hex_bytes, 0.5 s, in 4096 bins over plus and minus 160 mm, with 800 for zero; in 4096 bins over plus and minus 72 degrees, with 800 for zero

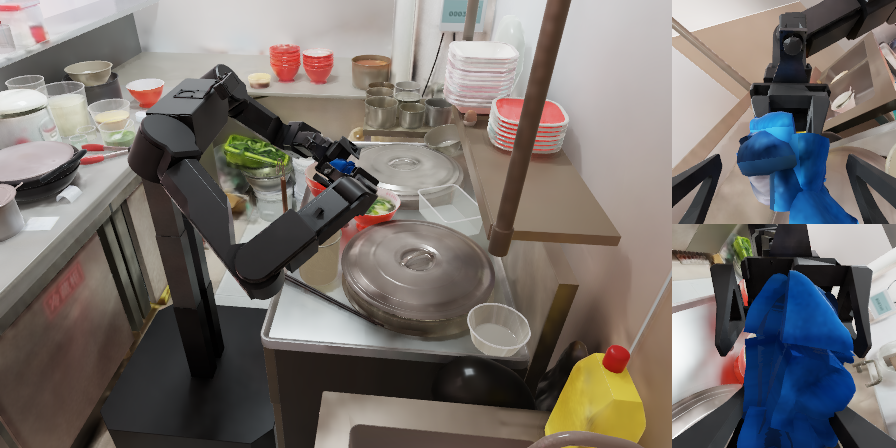R 45 613 1089, -7 29 95, 60 -75 28, 43. L 22 596 1119, 34 -8 -94, -61 74 -28, 98. Camera 903, 0 56 83, 100 0 0

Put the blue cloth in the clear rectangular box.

7FB8107F37F77FB7F8FA37FE8258037F28087F9C99
